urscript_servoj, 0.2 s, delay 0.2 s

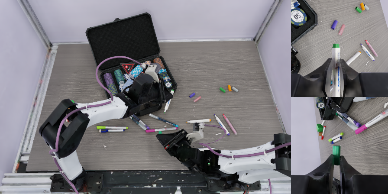R joints 77 68 12 27 45 94, 155 -28 100, 82 46 -34, -15 -41 -90, 11. L joints -44 102 60 15 5 -39, 330 -68 127, 57 -68 -46, -37 -72 59, 12. Camera -159 8 951, 50 2 -86, -1 -100 -3
servoj([1.3494, 1.1815, 0.2114, 0.4759, 0.7795, 1.6433]) # right
rq_move(223) # right
servoj([-0.7743, 1.7734, 1.0392, 0.2579, 0.0788, -0.6730]) # left
rq_move(220) # left

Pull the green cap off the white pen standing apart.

servoj([1.0268, 0.7719, 0.1313, 0.0977, 0.4810, 1.4113]) # right
rq_move(255) # right
servoj([-0.8347, 1.8616, 1.1657, 0.1161, 0.1605, -0.4674]) # left
rq_move(254) # left
